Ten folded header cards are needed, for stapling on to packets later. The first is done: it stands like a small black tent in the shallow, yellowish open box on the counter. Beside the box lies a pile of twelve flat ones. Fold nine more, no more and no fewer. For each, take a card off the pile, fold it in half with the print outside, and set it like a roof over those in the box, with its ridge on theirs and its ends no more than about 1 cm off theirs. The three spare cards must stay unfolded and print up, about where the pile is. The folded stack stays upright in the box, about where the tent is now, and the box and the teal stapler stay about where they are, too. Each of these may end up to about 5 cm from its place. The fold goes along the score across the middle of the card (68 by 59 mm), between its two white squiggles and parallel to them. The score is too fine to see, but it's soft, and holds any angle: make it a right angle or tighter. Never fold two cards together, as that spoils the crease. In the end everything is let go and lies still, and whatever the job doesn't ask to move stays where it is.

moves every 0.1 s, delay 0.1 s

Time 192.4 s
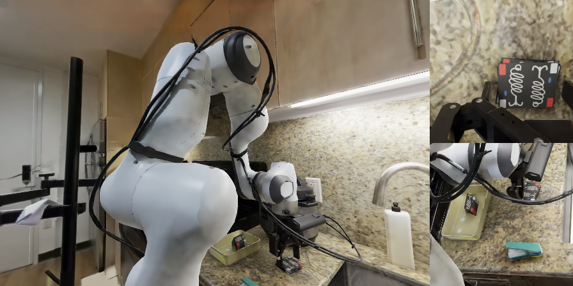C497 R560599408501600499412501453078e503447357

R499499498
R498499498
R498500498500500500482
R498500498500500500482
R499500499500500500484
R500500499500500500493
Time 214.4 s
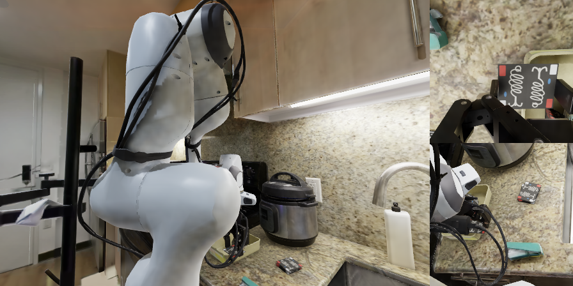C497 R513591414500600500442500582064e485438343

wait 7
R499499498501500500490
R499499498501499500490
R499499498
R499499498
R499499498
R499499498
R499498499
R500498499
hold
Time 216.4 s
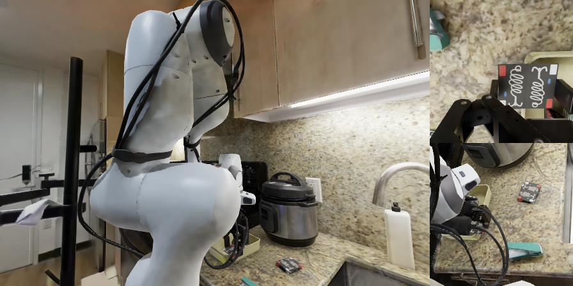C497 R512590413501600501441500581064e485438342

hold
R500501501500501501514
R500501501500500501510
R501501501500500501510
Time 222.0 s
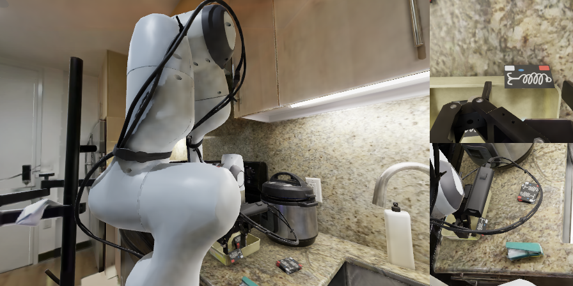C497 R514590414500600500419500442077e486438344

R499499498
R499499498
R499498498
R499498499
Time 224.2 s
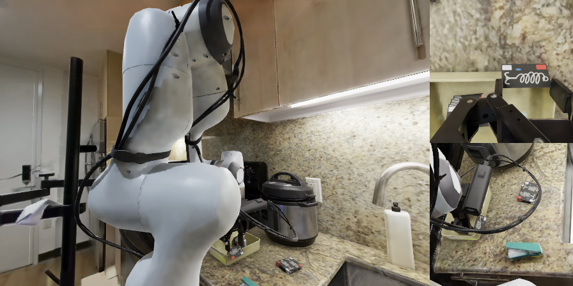C497 R514585415499600501418500442055e484437339

R507466502499498500500
R508471510500496500500
R510476518500496500500
R512485528499496500500
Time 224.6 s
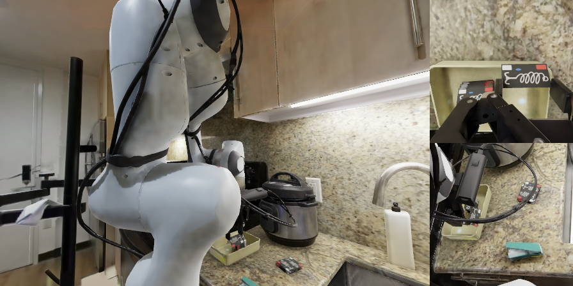C497 R515576417499600503420501440055e482436333

R512494534499496501500
R510500529498497501500
R509506529498497501500
R507508528497497501500
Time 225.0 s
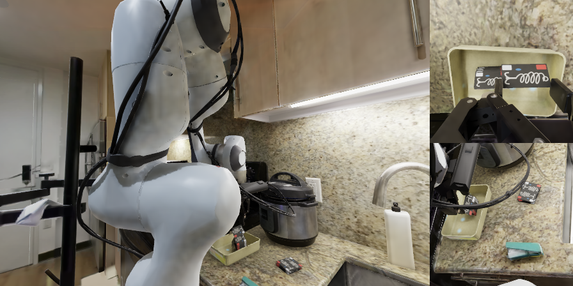C497 R517573424499600505422502437055e483436335

R506508528498498501500
R505507526498498502500
R504506523498498502500
R504506520498498501500
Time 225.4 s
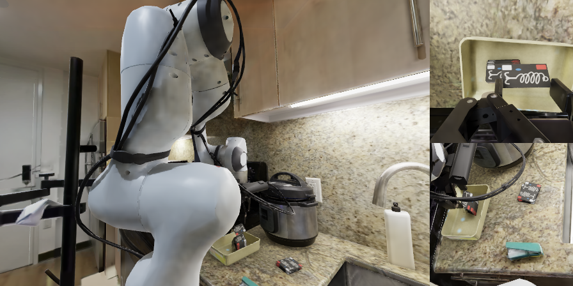C497 R519574430499600505423502436055e484437340

R503505518498498501500
R502505517498498501500
R502505516498498501500
R502505516
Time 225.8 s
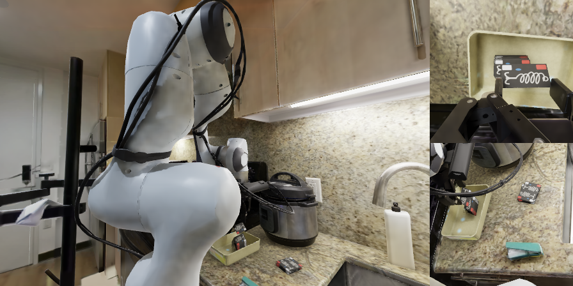C497 R520575433499600506424503435055e485438343

R501505513
R500504510
R500504508
R499504507
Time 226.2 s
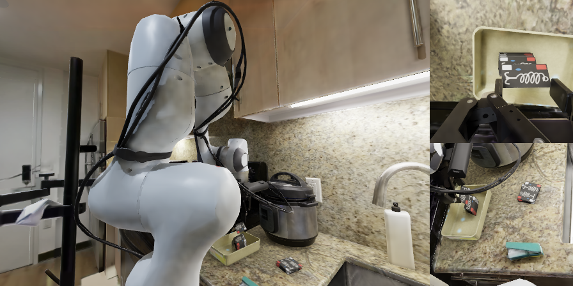C497 R521575435499600506425503434055e486438345

R499503507
R499503506
R500503506
R500503504
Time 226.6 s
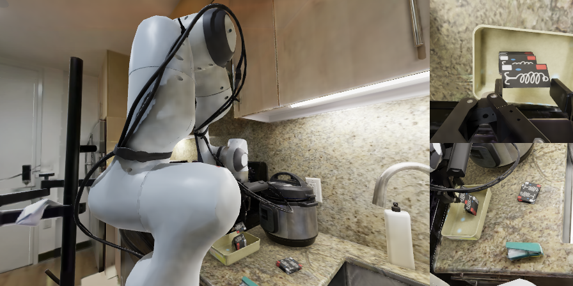C497 R520575436498600504425501434055e486439346

R501502502
R500501501
hold
hold
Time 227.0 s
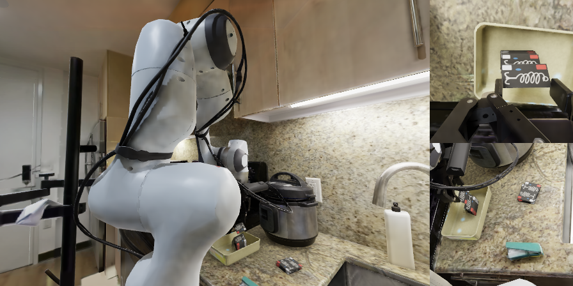C497 R520576437498600503425500434055e487439348

hold
R500499499
R500499499
R500499499
R500499499
R500499499
R500499499
R501506502501501502500
R502512504502501503500
R503513504501500503500
R505518504
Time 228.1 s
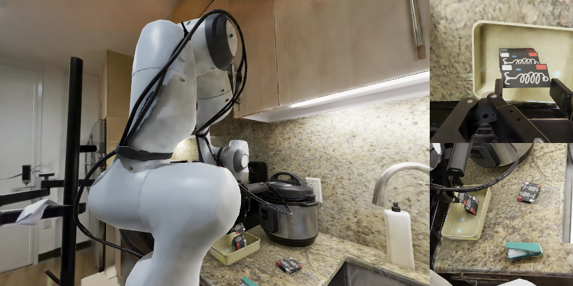C497 R519577437495600504424498435055e487440349

R506519504
R507518505
R506517504
R505515503
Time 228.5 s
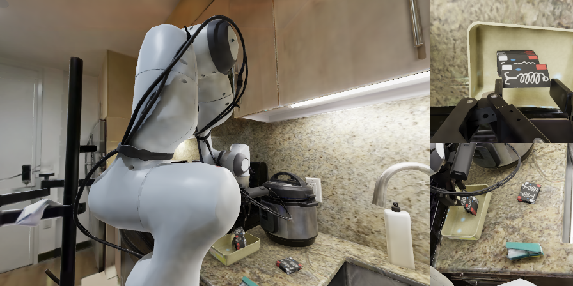C497 R519581436494600503424497435055e488441351

R505514503
R504513501
R504512500
R504510500
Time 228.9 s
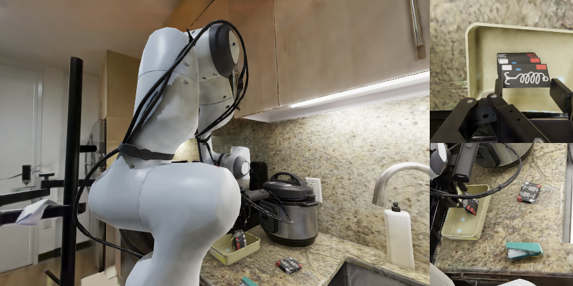C497 R519583436494600503424497435055e488441353

R504508500
R504506500
R504505500
R503505499
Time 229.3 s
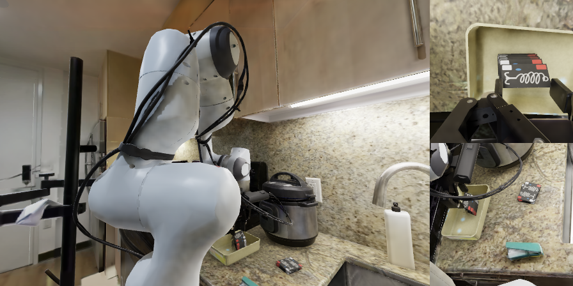C497 R520584437494600504424498435055e489442354

R502504499
R500502499
hold
hold
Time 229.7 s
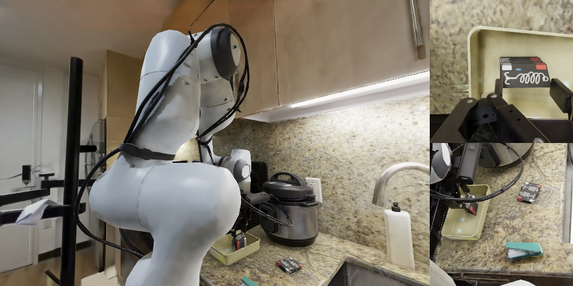C497 R520586436494600504425499434055e489442354

hold
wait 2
R500499500500501500510
R500499500500501500510
R500499500500500500510
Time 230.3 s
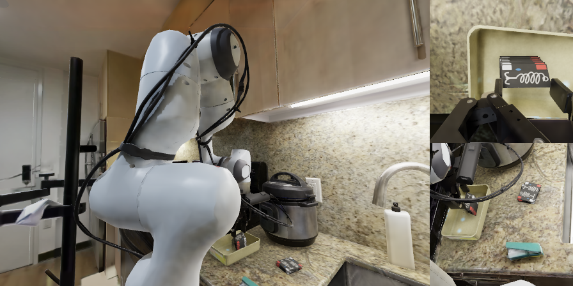C497 R520586436494600504425499434063e489442354

hold
R500487500
R500475500
R510474492500503499513
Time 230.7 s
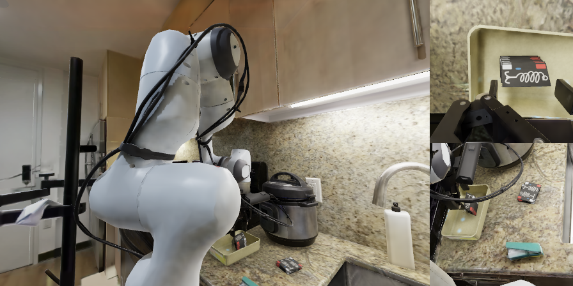C497 R520584437495600505425499434065e489442353

R519476483498507499513
R530484473497509499511
R537492466496509499500
R536496465496508498500
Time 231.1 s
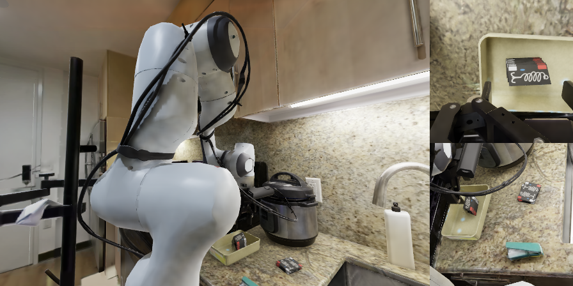C497 R527579433495600507420500440078e489440349

R536500465496507498500
R536501465496506498500
R534502467496506498500
R535507468496505498500
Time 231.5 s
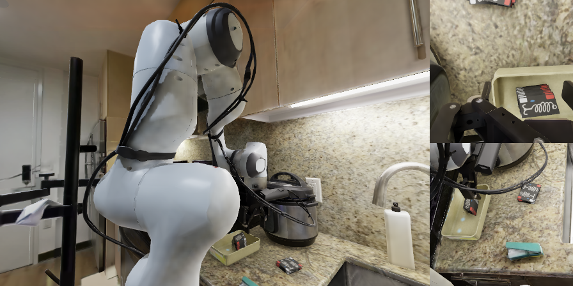C497 R538580425496600505415500447078e491440347

R535512469496505498500
R533516472497505498500
R534522473497505498500
R534527474497505498500
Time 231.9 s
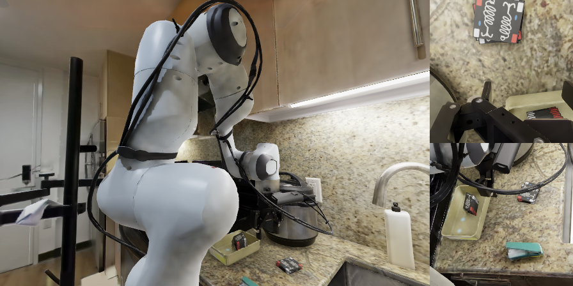C497 R547583417497600504412499453078e494440347

R532529477497505498500
R523522484497503499500
R518522489497503499500
R515520494498503499500
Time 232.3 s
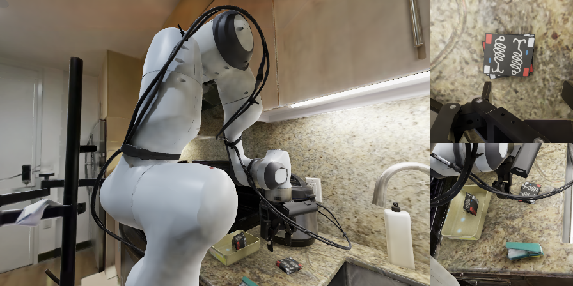C497 R554589410498600502409499458078e497442350

R515520496498503499500
R514519497498503499500
R514517498498503499500
R512513500499503499500
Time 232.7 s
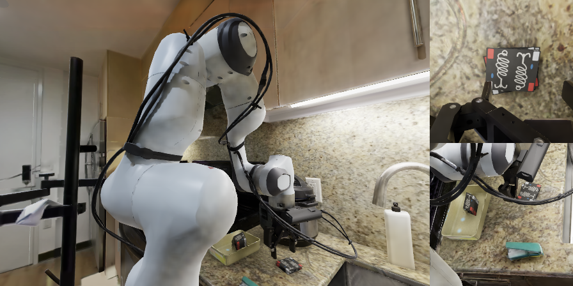C497 R556594408499600501408499460078e500444353

R511512501499504499500
R510511500499505499500
R510511500498505499500
R510512500498506499500
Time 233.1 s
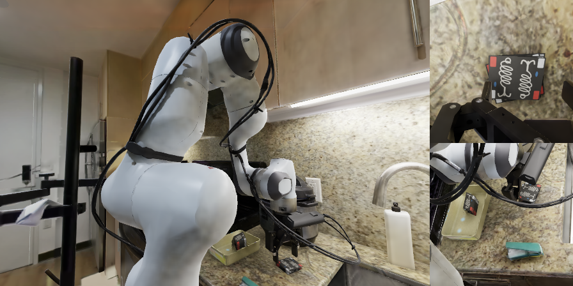C497 R557597407499600501407500462078e501445355

R510511500498506499500
R509508501499504499500
R508506502499503499500
R507504503
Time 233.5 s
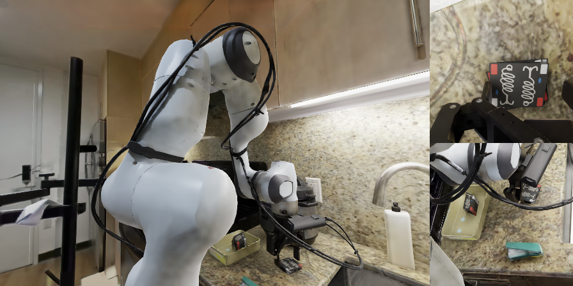C497 R558599407500600500406500465078e502446356

R507503503
R507503503
R506503502
R503503501
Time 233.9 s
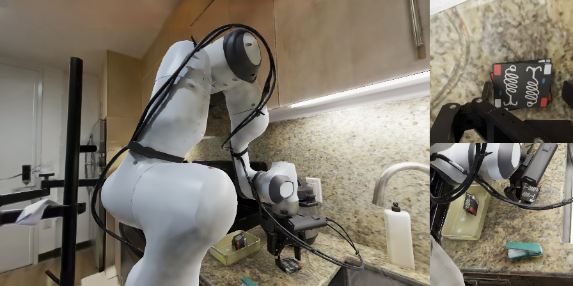C497 R560599407500600500406500467078e503447357

R501502501
hold
hold
R498498500
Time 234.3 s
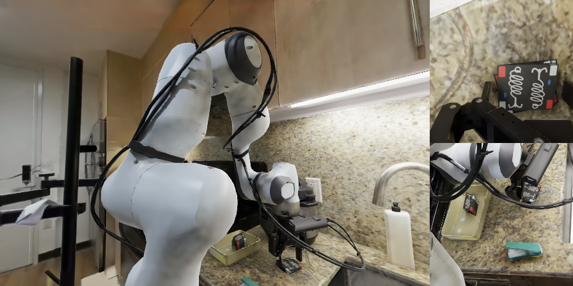C497 R560600408501600500406500467078e503447358

R499498499
R499498499
R499498498
R499499498
R499499499
R499499499
R499499499500500501482
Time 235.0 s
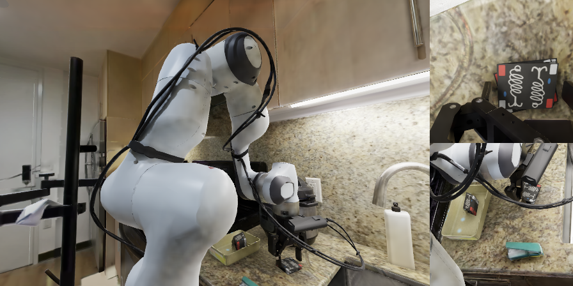C497 R560600408501600500406500467077e503447358

R499499499500500501482
R499499499500500501484
R500498499500500500493
hold
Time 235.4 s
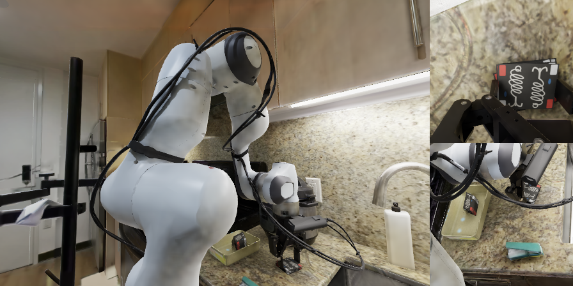C497 R560600408500600499406500467064e503447357

R500499499
R499488499
R499477499
R492469500500508500490
R486464501500517500490
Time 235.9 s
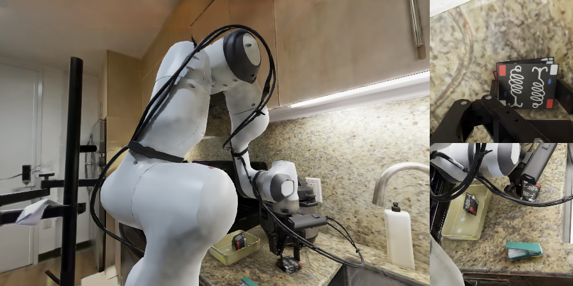C497 R560596408500600499405500469064e501446355

R473471502501523500490
R463480502501525500490
R456489502501526500490
R454494501500527500490
